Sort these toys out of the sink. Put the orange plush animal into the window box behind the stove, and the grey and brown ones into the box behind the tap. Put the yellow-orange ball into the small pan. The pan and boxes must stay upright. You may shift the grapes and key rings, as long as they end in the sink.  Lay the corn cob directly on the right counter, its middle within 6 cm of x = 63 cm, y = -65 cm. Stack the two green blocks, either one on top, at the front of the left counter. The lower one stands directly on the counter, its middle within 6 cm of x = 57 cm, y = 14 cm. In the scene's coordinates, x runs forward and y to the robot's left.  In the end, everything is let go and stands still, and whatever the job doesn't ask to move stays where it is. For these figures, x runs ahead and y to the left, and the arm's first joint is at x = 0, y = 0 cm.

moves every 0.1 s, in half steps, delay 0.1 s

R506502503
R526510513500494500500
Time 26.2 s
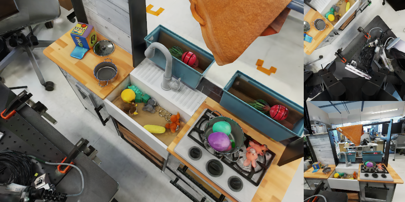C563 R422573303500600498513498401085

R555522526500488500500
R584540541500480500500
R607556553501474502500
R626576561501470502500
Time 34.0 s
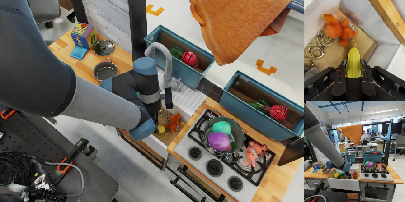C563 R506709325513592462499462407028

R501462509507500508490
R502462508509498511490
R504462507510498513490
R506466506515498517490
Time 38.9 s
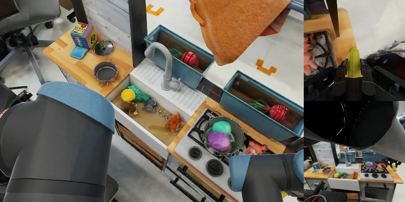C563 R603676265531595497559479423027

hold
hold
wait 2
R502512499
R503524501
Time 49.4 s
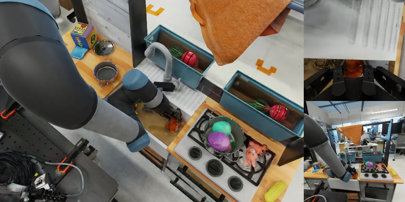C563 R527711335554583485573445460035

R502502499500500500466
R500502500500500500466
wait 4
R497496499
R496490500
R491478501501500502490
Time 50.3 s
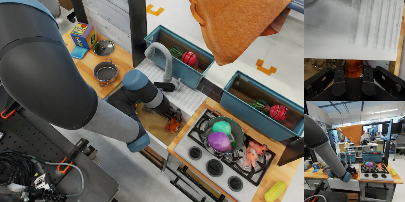C563 R527711335554583485573445460033

R490468503502500503490
R491462505503500505490
R496468505
R496466505506500506490
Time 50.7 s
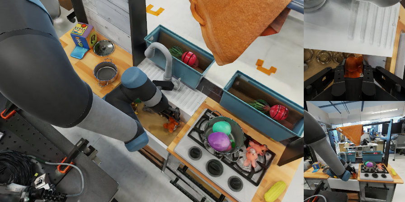C563 R524707335552584486575447460033

R495464503510498508490
R492456502512498512490
R495464503508498509490
R497466502510498513490
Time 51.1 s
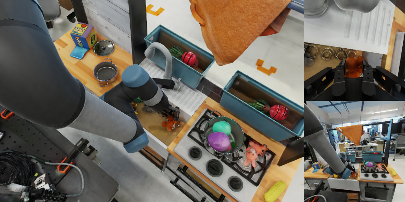C563 R523703335546588490578454458033

R496468500515498517490
R495464499518498522490
R495464499518498522490
R500472500511498515490
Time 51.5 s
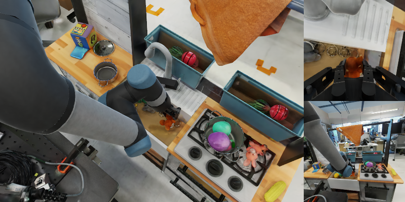C563 R521699334537593497583465456033

R503480501506498506490
R504488502
R505488504
R505488504
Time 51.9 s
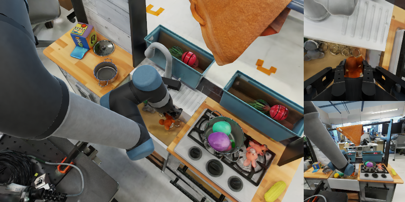C563 R520697334530595502586473456033

R506488503
R504490502
R501494502
hold
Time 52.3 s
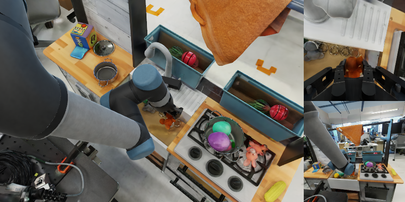C563 R521696334531595502585473455033

hold
hold
R514478496506502499490
R550416482521508500490
R591334461539514500490
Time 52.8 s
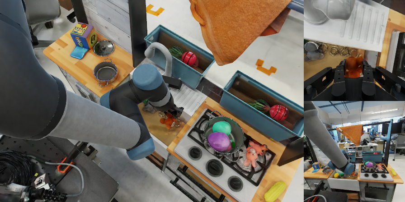C563 R522693334531595504585474454033

R611264437556518500490
R604238420558518496490
R580258419552516493490
R547332438534510494490
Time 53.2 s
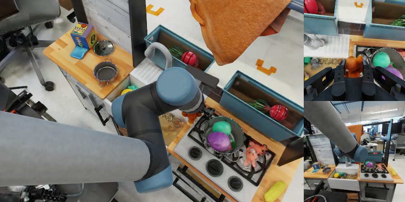C563 R540653323534589530579490440033

R519422468517504497490
R504482491
hold
R501504497
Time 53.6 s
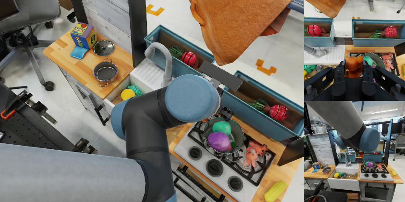C563 R545637317537584539577495437032

R501504497
R501504497
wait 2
R518500508504502500490
R570494529520504498490
R629486554538508494490
R667480567552508493490
R661480566553506492490
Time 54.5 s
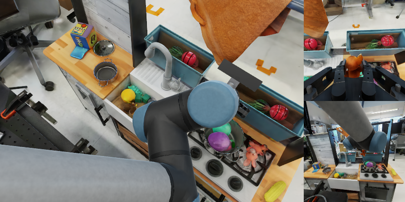C563 R559636323540577550576503435032

R633484552546502496490
R585492534531500498490
R539498514514500501490
R508502502
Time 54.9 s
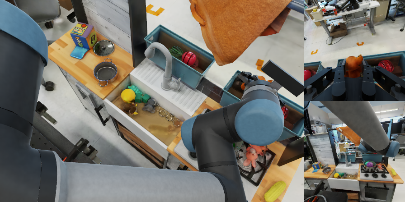C563 R580633332543561567575517436032

hold
hold
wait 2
R500508507492496502490
R498516513484494505490
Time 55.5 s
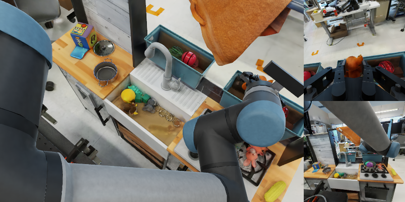C563 R581633332543560567575518436032

R499522519479490508490
R499520519479490508490
R500520521481490507490
R498524520481490507490
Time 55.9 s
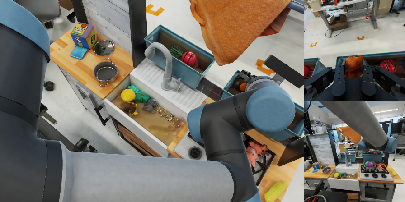C563 R581637335536570562577514438032

R498528520481490507490
R498522517485492506490
R500526516487494505490
R500528516487494505490
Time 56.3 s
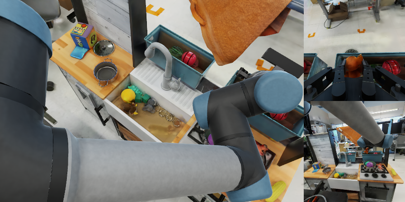C563 R581641337531577556580511441032

R498534517484492505490
R498526513489494504490
R500528512492496502490
R500530512493496504490
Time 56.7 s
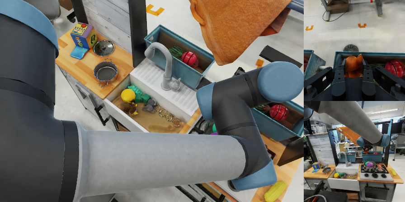C563 R581646339527582550582509443032

R499536514492496502490
R499528510495496503490
R500522507
R500518507498498501490
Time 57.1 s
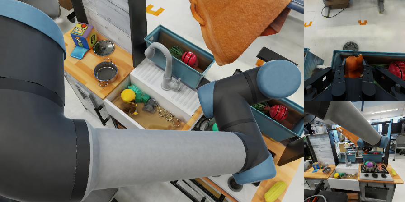C563 R581650341524584548582508444032

R500518507
R500518507
R500514504
R500510504
